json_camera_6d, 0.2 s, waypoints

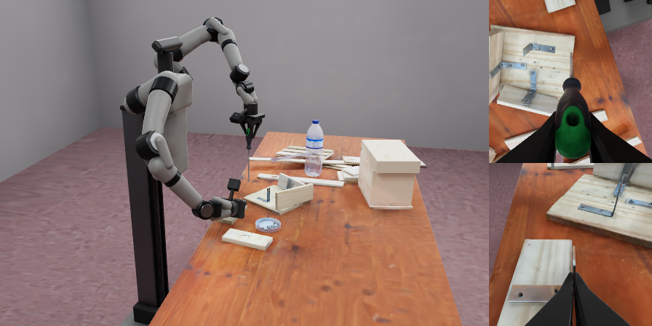R -18 169 1867, 34 2 94, 93 12 -33, 1. L 24 -113 1953, 0 94 34, -79 -21 58, 24. Camera 847, 0 -94 -34
{"right": {"position": [-0.018, 0.169, 1.867], "rotation": [0.120, -0.992, -0.024, 0.934, 0.121, -0.335], "gripper": 0.001}, "left": {"position": [0.024, -0.113, 1.953], "rotation": [-0.617, 0.268, -0.740, -0.787, -0.214, 0.579], "gripper": 0.024}}

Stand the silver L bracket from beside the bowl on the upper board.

{"right": {"position": [-0.018, 0.169, 1.867], "rotation": [0.123, -0.992, -0.024, 0.932, 0.123, -0.340], "gripper": 0.018}, "left": {"position": [0.024, -0.113, 1.953], "rotation": [-0.615, 0.269, -0.741, -0.788, -0.213, 0.577], "gripper": 0.013}}
